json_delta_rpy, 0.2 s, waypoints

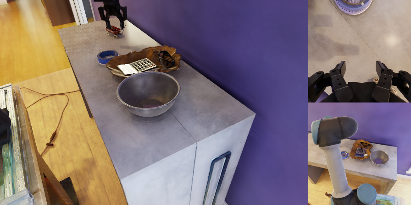R 567 433 101, -1 -1 -100, -72 70 0, 59. Camera 223 -538 440, 37 67 -64, 85 -52 -6

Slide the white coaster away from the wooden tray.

{"arm": {"position": {"x": -28.7, "y": -108.4, "z": 2.2}, "rotation": {"roll": -0.1, "pitch": -0.2, "yaw": -30.7}, "grip": 0.59}}
